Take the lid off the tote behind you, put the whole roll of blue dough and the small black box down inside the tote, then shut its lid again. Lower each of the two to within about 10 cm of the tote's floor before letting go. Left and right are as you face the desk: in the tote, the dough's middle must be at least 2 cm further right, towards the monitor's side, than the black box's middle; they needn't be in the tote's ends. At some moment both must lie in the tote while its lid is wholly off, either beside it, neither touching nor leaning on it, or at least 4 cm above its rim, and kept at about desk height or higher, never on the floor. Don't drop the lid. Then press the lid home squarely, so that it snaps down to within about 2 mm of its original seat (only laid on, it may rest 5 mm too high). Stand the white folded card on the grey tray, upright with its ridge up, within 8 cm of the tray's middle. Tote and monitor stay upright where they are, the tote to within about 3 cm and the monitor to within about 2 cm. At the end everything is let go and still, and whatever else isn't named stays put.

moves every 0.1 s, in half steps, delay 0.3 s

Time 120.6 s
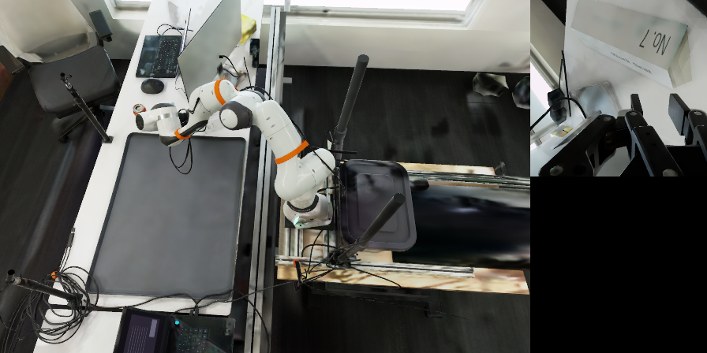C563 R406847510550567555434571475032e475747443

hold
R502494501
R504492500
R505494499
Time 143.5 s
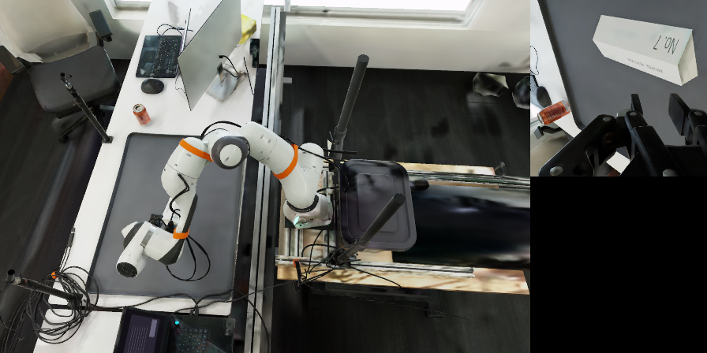C563 R386832369502568574480572434032e461735395

hold
hold
hold
hold
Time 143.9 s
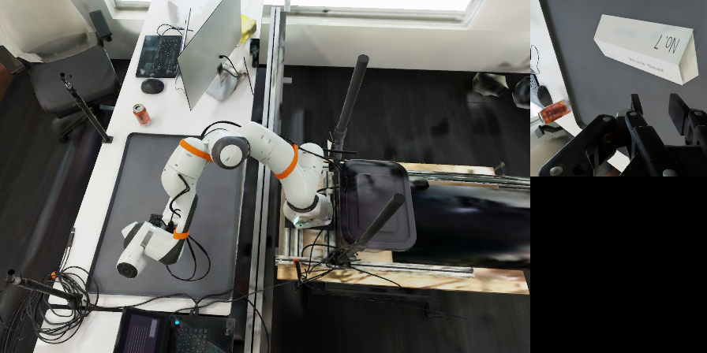C563 R386832369502567574480572434032e461735395

hold
hold
hold
hold
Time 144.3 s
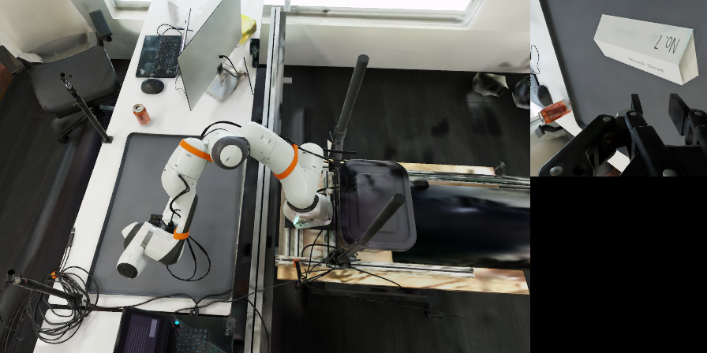C563 R386832369502567574480573434032e461735395

hold
hold
hold
hold
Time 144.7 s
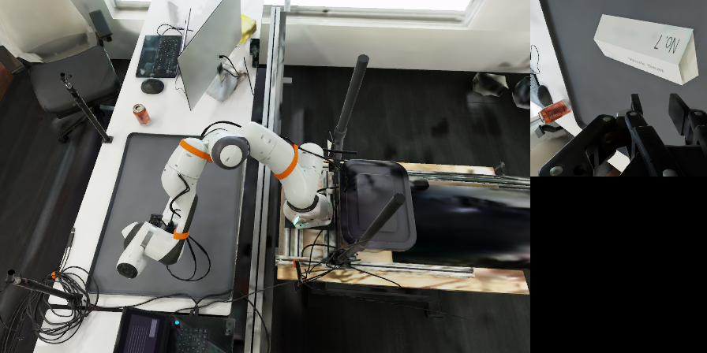C563 R386832369502567574480573434032e461735395

hold
hold
hold
hold
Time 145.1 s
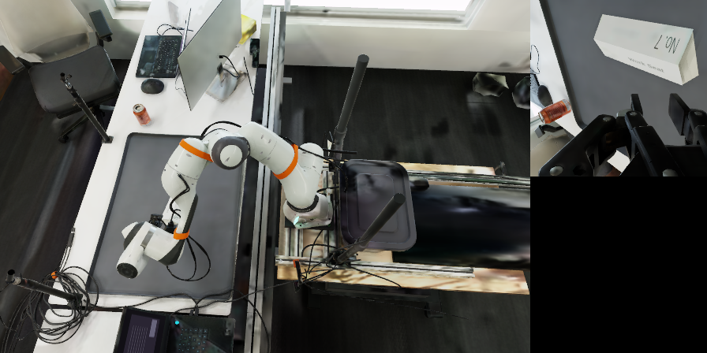C563 R386832369502567574480573434032e461735395

done
